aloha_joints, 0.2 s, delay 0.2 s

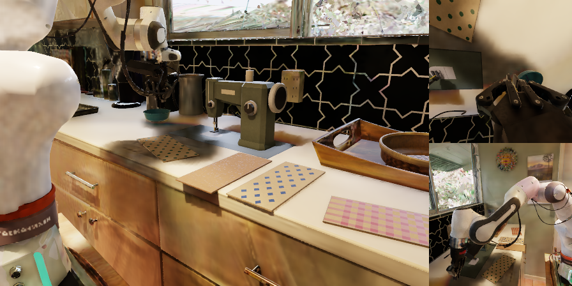R joints 35 26 2 -96 0 135 26, 573 441 90, 14 13 -98, -18 98 10, 14. Camera -74 -563 293, 65 70 -29, 73 -68 0
[0.620, 0.459, 0.033, -1.676, -0.005, 2.352, 0.462, 0.16]

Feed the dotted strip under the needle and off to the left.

[0.589, 0.213, 0.016, -2.010, 0.006, 2.384, 0.451, 0.12]
